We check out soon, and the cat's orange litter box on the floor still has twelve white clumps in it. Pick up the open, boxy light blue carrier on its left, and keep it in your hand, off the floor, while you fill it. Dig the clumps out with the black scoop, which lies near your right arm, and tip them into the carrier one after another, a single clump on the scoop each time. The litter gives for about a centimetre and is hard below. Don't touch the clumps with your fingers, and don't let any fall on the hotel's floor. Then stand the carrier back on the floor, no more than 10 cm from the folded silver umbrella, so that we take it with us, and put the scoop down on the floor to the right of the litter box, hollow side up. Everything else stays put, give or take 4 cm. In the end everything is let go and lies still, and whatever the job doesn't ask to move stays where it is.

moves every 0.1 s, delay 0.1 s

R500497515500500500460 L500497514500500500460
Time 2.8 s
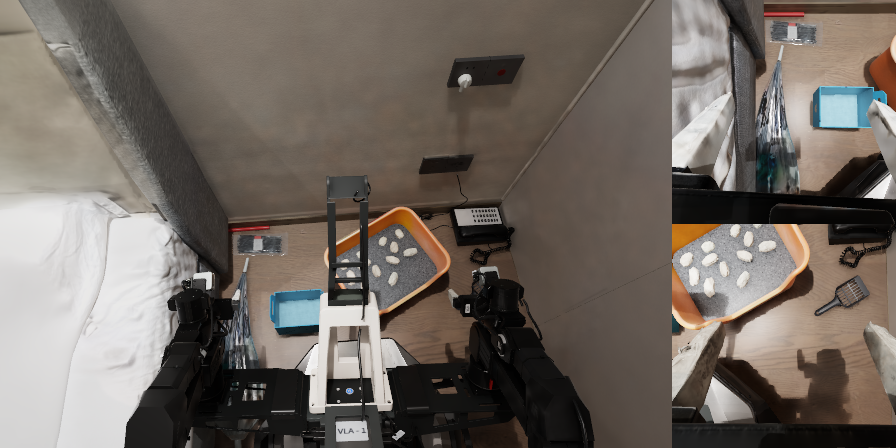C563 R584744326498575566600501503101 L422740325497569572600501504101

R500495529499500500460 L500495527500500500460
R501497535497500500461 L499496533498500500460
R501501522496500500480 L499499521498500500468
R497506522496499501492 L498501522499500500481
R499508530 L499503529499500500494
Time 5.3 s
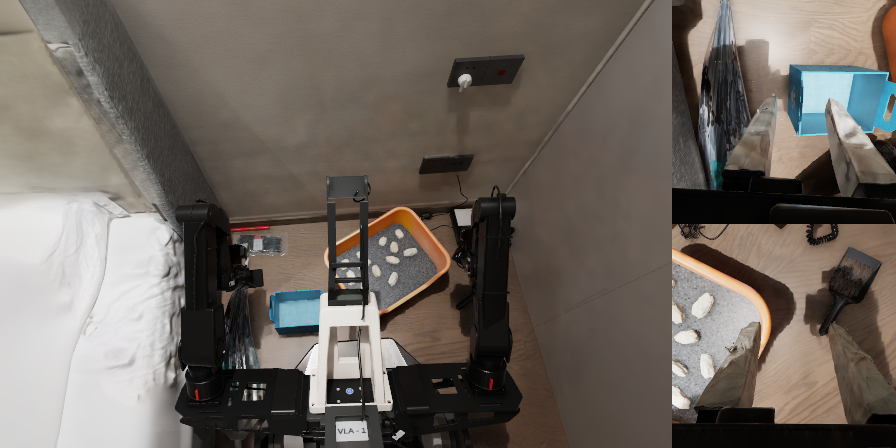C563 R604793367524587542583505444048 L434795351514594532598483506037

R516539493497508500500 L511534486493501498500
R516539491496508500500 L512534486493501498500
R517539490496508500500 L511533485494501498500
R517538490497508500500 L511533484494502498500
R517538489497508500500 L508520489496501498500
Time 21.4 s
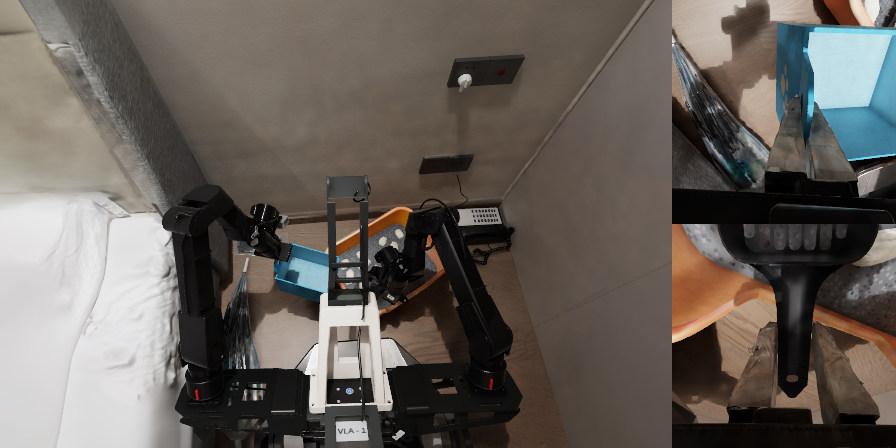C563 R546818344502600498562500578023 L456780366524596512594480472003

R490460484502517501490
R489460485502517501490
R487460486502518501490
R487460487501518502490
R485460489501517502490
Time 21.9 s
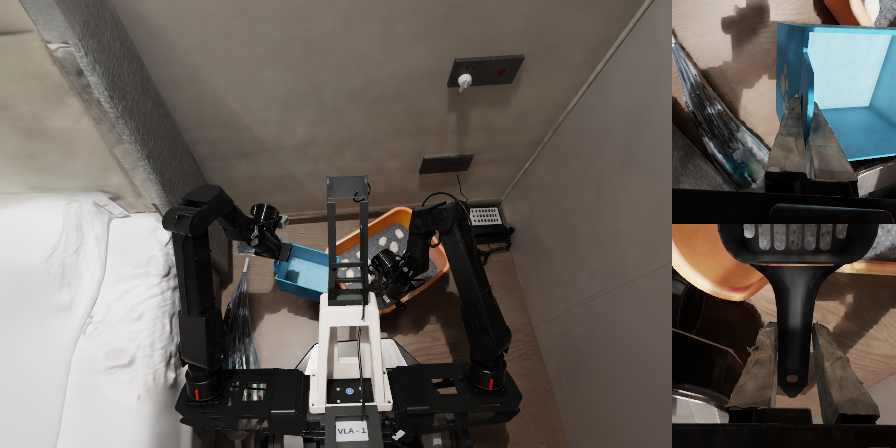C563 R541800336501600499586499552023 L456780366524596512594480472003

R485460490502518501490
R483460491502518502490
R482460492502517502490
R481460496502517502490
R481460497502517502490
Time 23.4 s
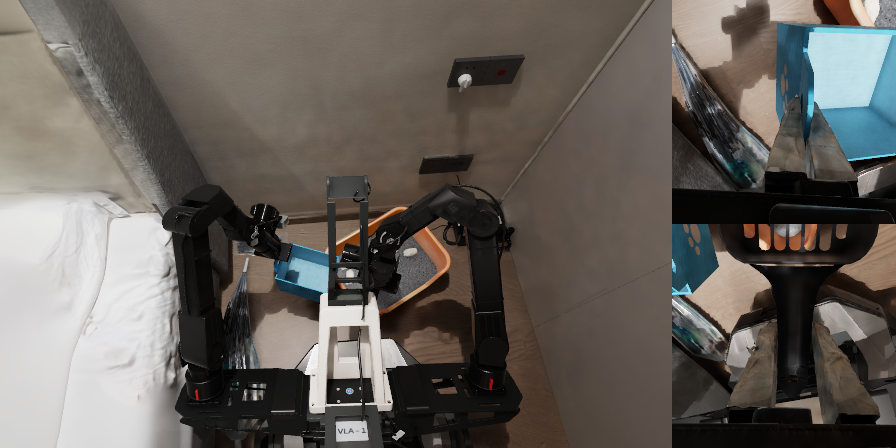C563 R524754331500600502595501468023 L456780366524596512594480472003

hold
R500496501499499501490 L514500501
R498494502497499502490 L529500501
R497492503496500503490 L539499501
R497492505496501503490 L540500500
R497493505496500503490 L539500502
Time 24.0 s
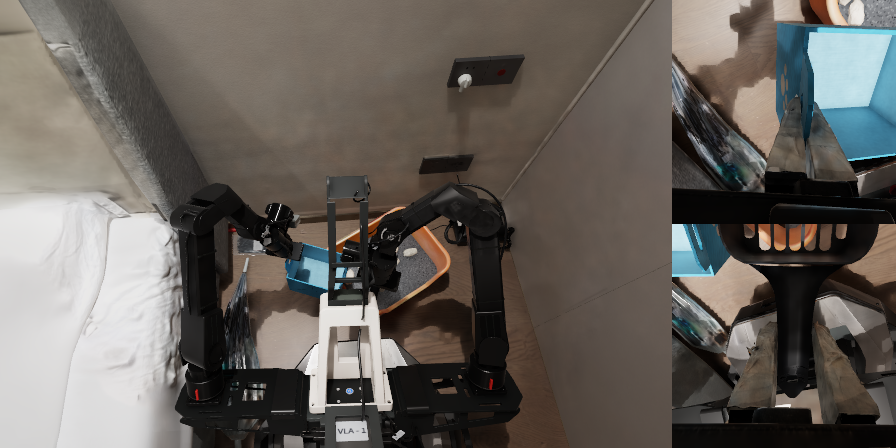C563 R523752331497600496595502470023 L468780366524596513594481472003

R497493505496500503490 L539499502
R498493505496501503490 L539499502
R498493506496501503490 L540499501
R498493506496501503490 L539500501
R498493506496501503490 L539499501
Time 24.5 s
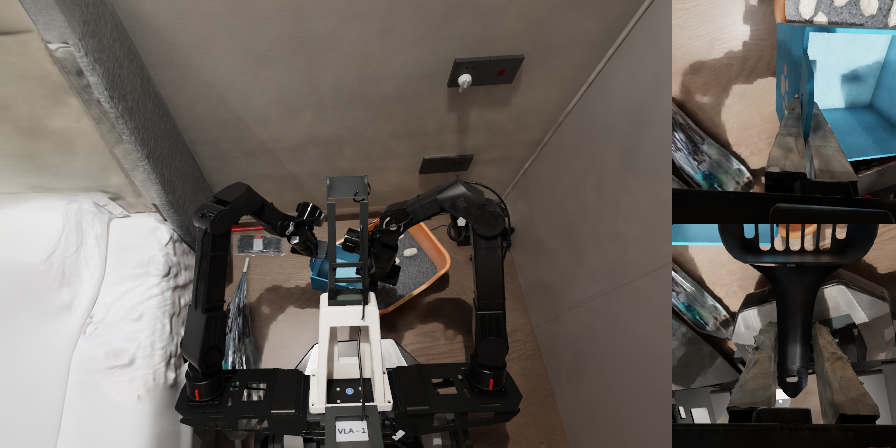C563 R521749333492599488595504470023 L487780367524596512594480472003

R499494506496500503490 L536499502
R499495506496500503490 L535499502
R501502506493500504490 L528500501
R503508506490500505490 L523499501
R507518509488502506490 L515499501
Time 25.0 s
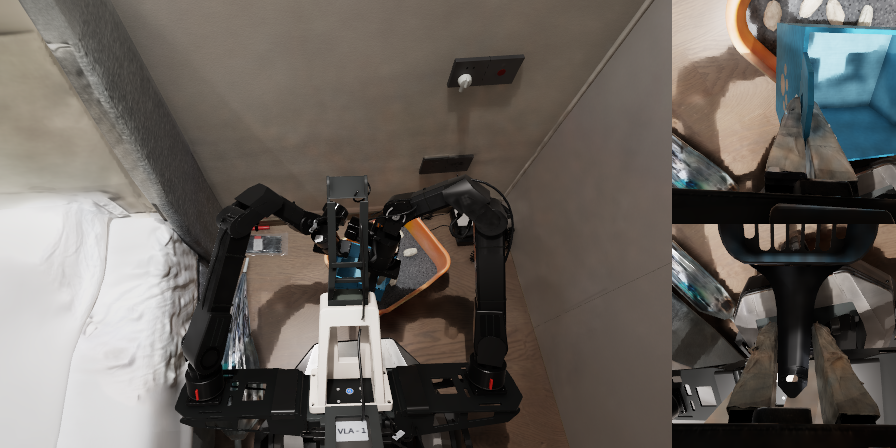C563 R521748334486596475596507473023 L501780368524596512594480471003

R510526511486502507490 L510499502
R513529513484501506490 L505499502
R514529514483501506490 L502500501
R511520515483501505490
R511512515482501503490
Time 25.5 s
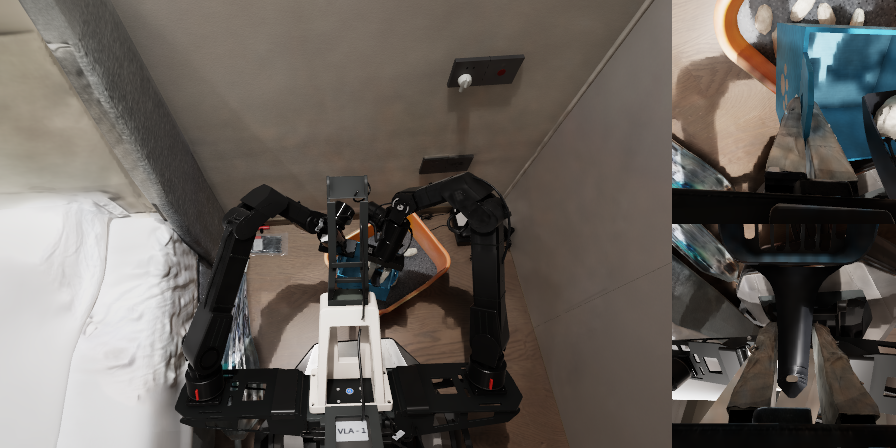C563 R525758338473582449595513471023 L504780368525596512594480471003

R508506517482500504490
R507506518482499504490
R505503512488500501490
R502501506494500499490
R498485497503500497490 L501498501
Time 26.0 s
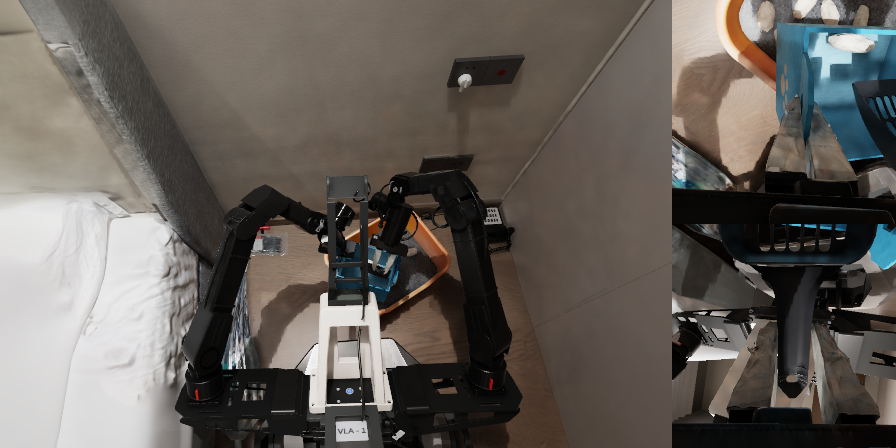C563 R527759344471566431595511470023 L503781368523597512594481471003

R494472495511501495490
R491462492515501495490
R489459492516501496490
R493463492516500496490 L497499500
R496467492515499497490 L494499500
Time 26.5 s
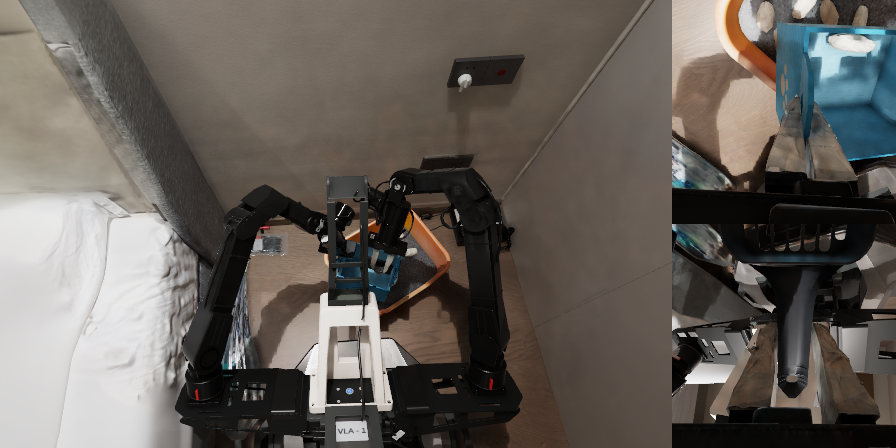C563 R525745341479583449595505469023 L503780368524596512594480471003

R504478491512499497490 L488500501
R512486491510500497490 L482501499
R523497492508500496490 L474502499
R530502493507500497490 L470501500
R533509495506500496490 L469501500
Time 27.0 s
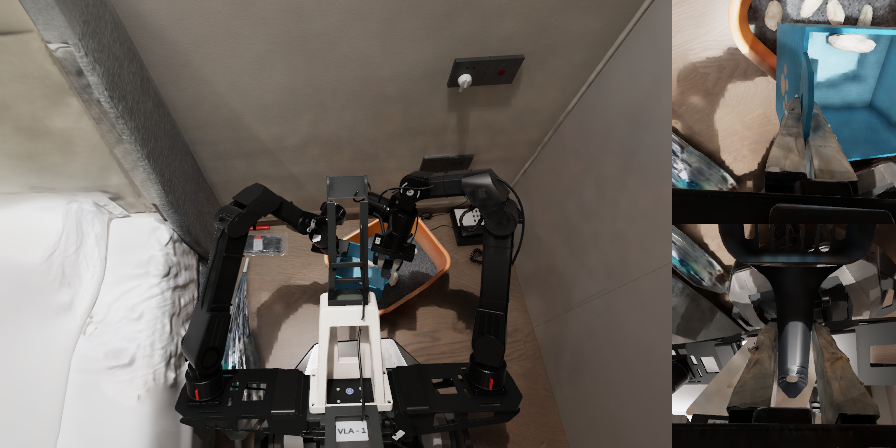C563 R532741337486592463596503471023 L496779368525596512593479471003

R532513498505500496490 L470501499
R528519501504499497490 L479502499
R525523503503498498490 L486502499
R521528506502498498490 L494501499
R518531507501498499490 L497501499
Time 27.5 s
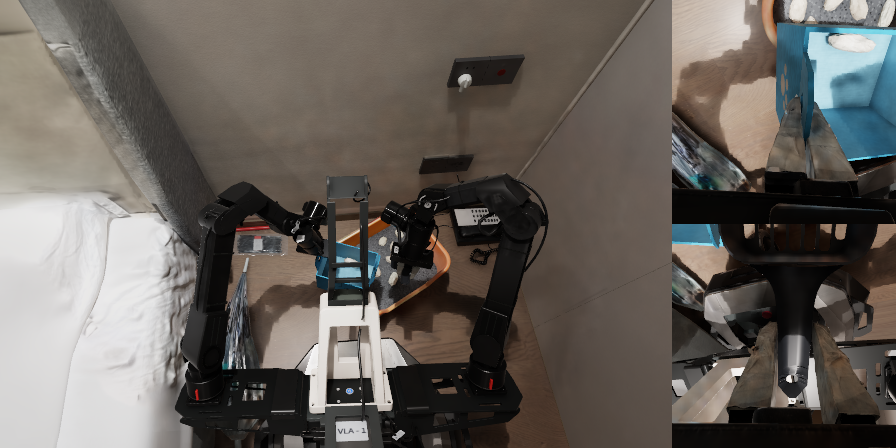C563 R545750338491595469597502477023 L487780368524596513594480472003

R517534508501497499490 L498501500
R518534508500496498490 L498501500
R517535507500496497490 L499501499
R517535507500497498490
R517535506499496498490
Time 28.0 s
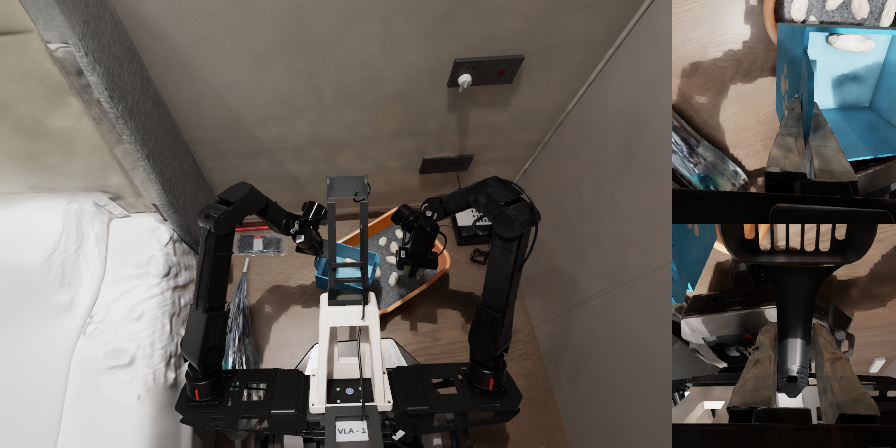C563 R551766343493595471599503486023 L487780368524596513594480472003

R518535506500496498490
R517536506500496498490
R517535506499496498490
R517535506499496499490
R517535507500496499490
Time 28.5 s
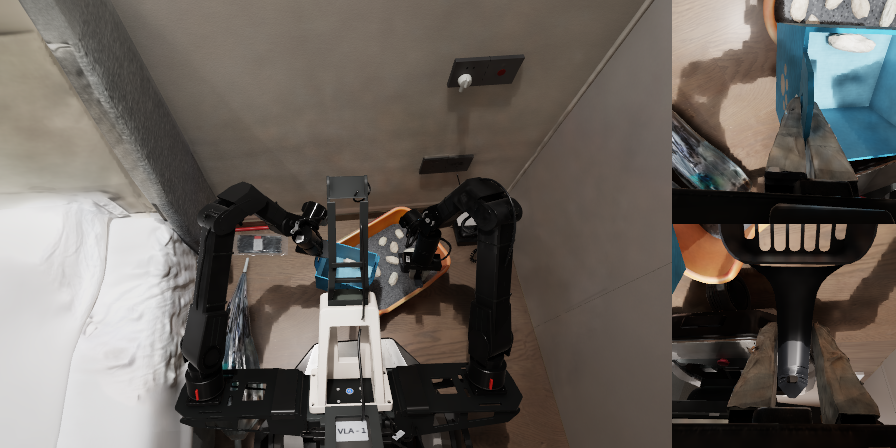C563 R559782347496596472600503496023 L487780368524596512594480472003

R518535507500496498490
R517536506499496498490
R516536506499496499490
R516536508500496499490
R516533507500496499490
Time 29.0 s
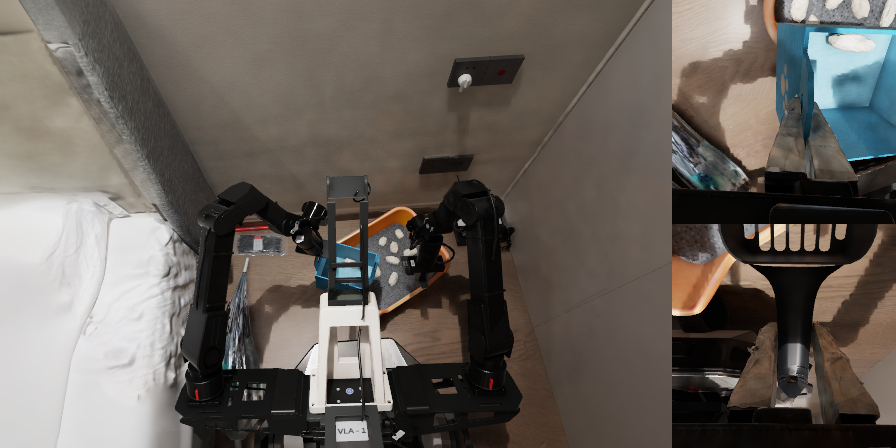C563 R566798351500596472600501506023 L487780368524596512594480472003

R513528506500497499490
R511523504499498499490
R506514502
R505512502500499500490
R505511503
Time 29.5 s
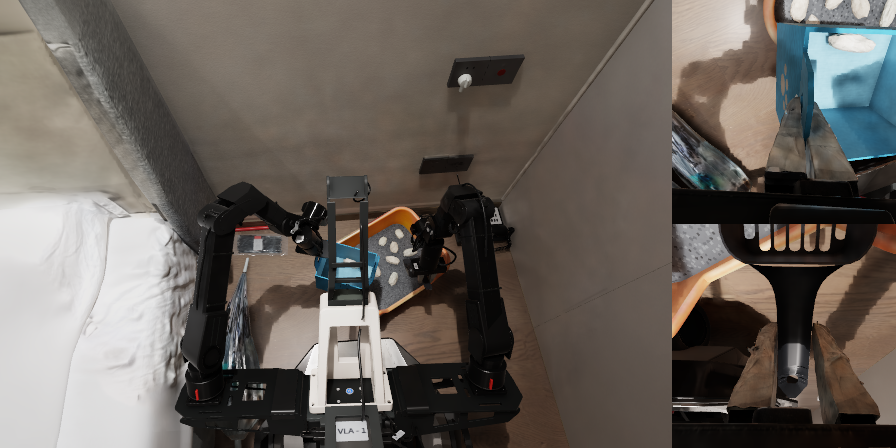C563 R570808353502596472599501511023 L487780368524596512594480472003

R506511504501499500490
R505510502
R504509502
R504508503500499500490
R504508503
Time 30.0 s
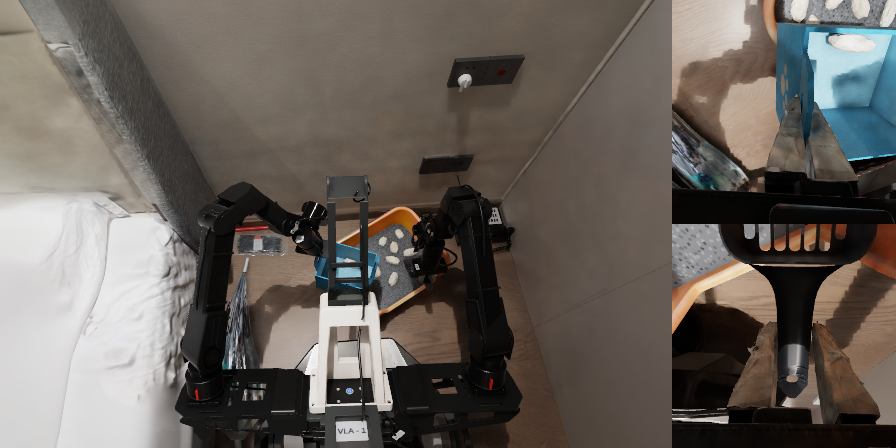C563 R572812355503596473599501513023 L487780368524596512594480472003

R504508502
R502505501
R501503501
hold
hold
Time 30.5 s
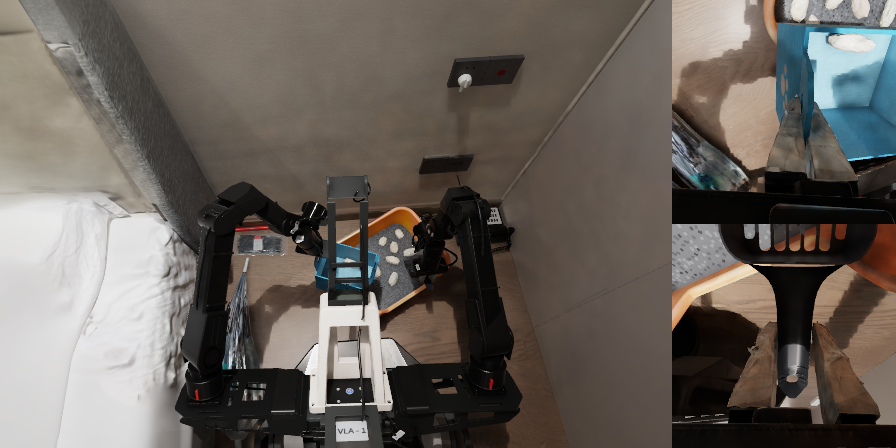C563 R573813355503596473599501513023 L487780368524596512594480472003

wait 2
R500510502502499500490
R500520502503499500490
R500526500503500500490
R500527499503500500490
R500518508
R499509516
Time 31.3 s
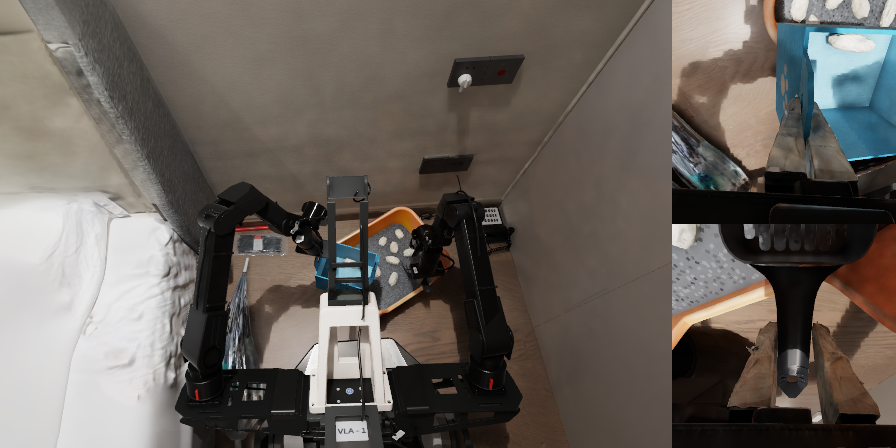C563 R572824358502598478599501514024 L487780368524596512594480472003

R498504522
R498503523501500500490
R498504521502500500490
R498504521503500500490
R499499507508500501490
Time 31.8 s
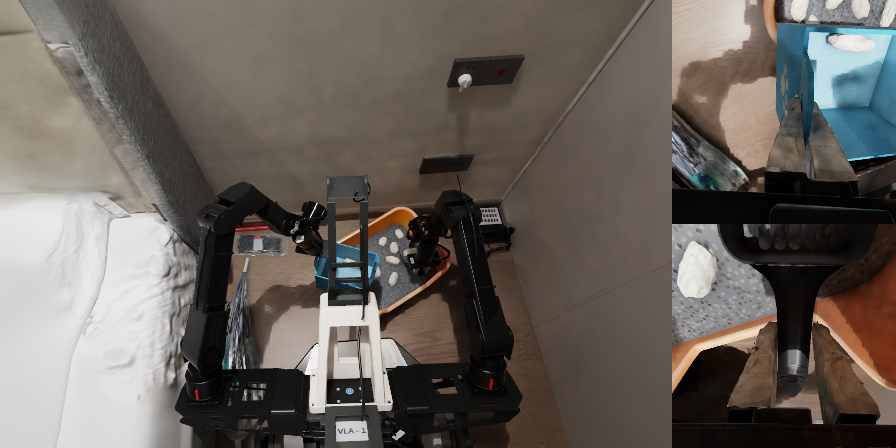C563 R570825369502598482599501514023 L487780368524596512594480472003

R499494494514501501490
R496480483511503500490
R490468480507504500490
R481457481505506501490
R478451480504507501490
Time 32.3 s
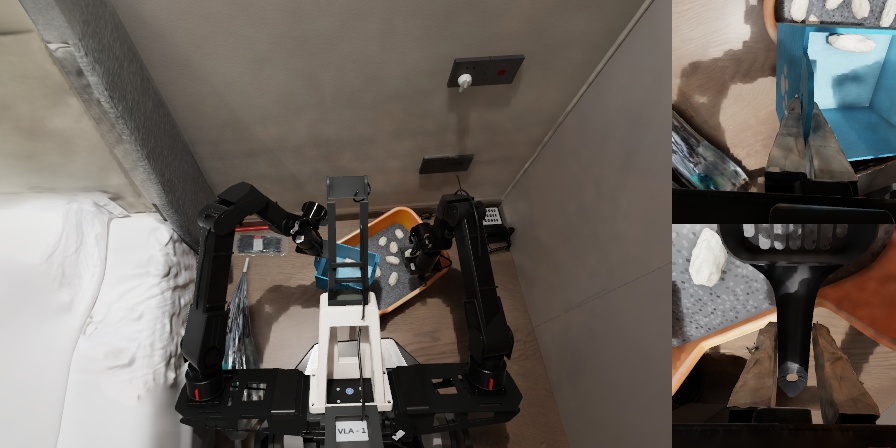C563 R568817361501600496600500507023 L487780368524596512594480472003

R477448480503506501490
R476448480503506501490
R476449480503507501490
R476449479502506501490
R476449479502506501490
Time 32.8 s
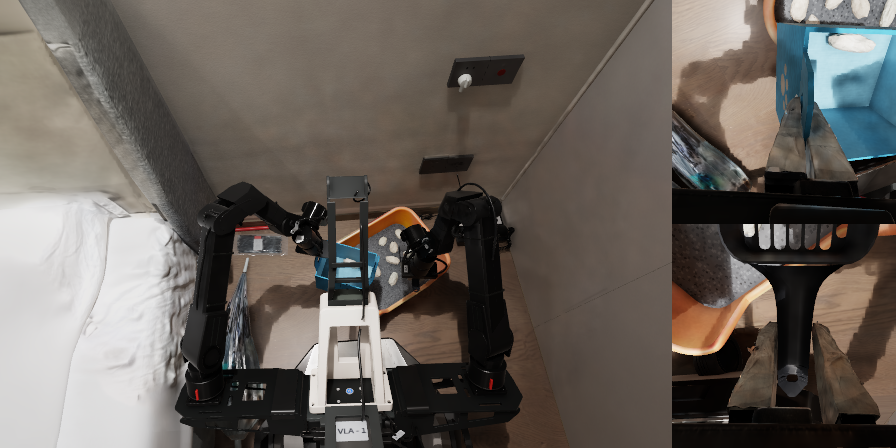C563 R558794350501600498600499492023 L487780368524596512594480472003

R476449480502506502490
R476449479502505502490
R476450479503506502490
R475450479503505503490
R475450480502504503490
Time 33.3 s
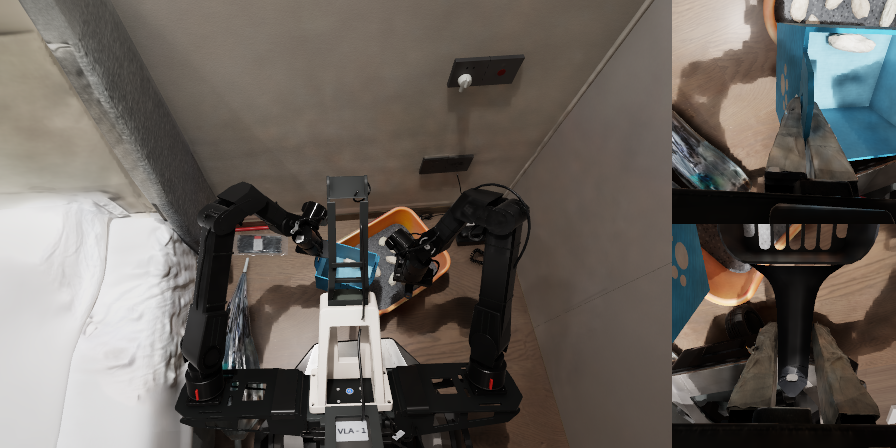C563 R549771338502600500597498477023 L487780368524596512594480472003

R475450481502504503490
R474451480502504503490
R482469488
R491488495501497502490
R499498499
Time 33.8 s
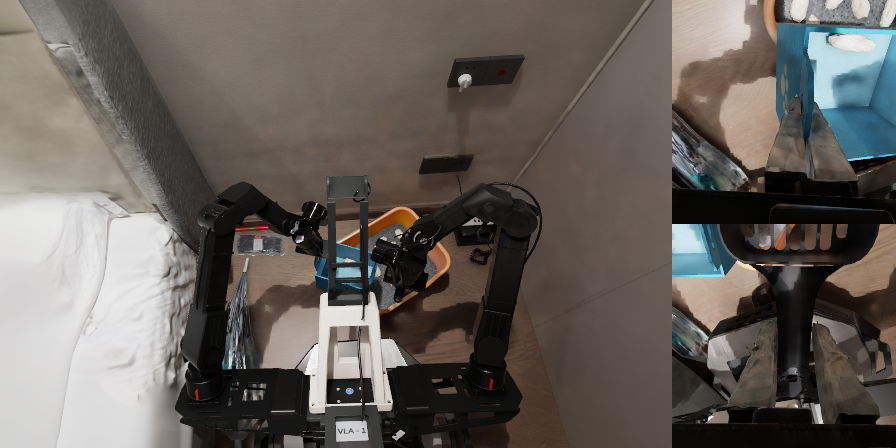C563 R540754331499600502595502469023 L487780368524596512594480472003

hold
hold
hold
hold
hold
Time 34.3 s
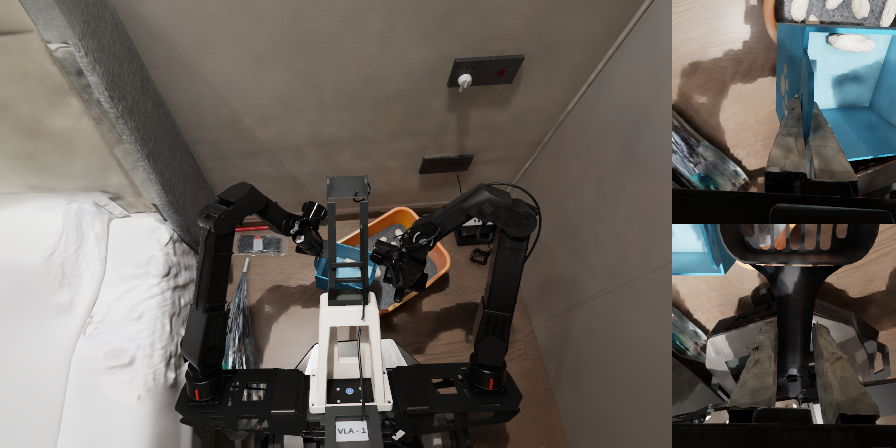C563 R540754331499600502595502470023 L487780368524596512594480472003

hold
R487495503496499502490 L511500501
R473489505492499504490 L523500501
R464486508491500506490 L532501500
R464486507491499506490 L533500500
R470492507489499506490 L528500500
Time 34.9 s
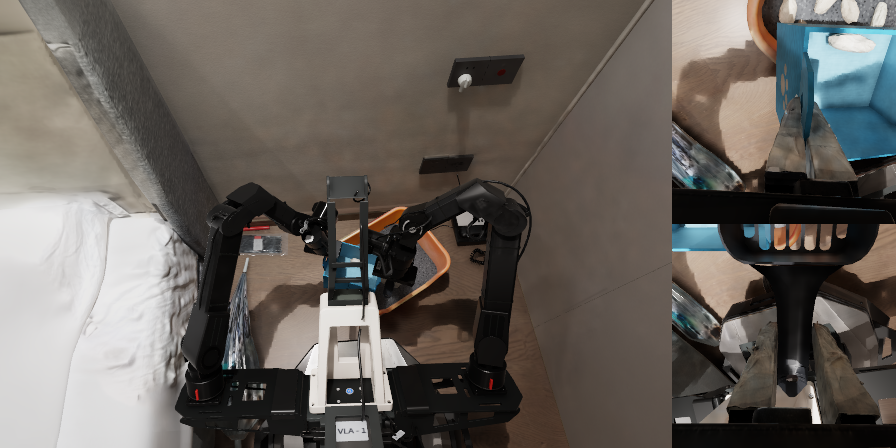C563 R529748333493599490595504470023 L496780368524596512594480472003

R474497507488499507490 L524499500
R487509509487500506490 L519499500
R495518509486500507490 L515499500
R504527512484501507490 L508499500
R509532513483501507490 L505499500
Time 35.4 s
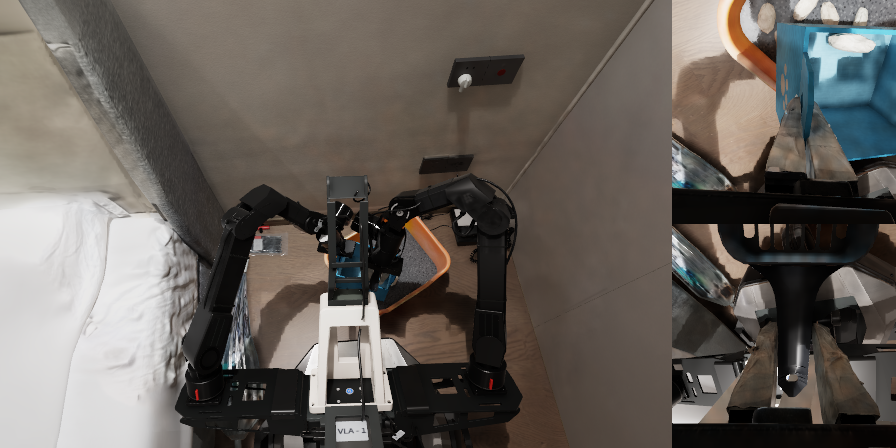C563 R522752335480591464596511474023 L503780368524596512594480471003

R512527515483501505490 L503499500
R510519516483501505490 L502499500
R508510517482500505490 L502500499
R508506518481500504490 L502500499
R506504516484500503490
